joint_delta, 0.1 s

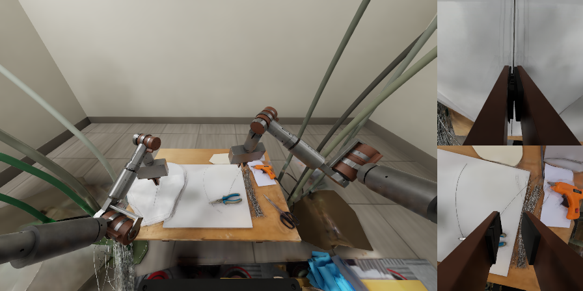R joints -25 79 46 -76 39 102 40, 682 -113 174, 33 8 -94, 22 -98 0, 22. L joints -126 -96 97 -82 -1 118 -31, 667 331 54, 1 -1 -100, 16 -99 1, 2. Torso joints 0. Base. Camera 152 2 699, 79 0 -61, 0 -100 0

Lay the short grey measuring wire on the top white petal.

R500500500500500500500498 L505500500503501492500498 B500500500
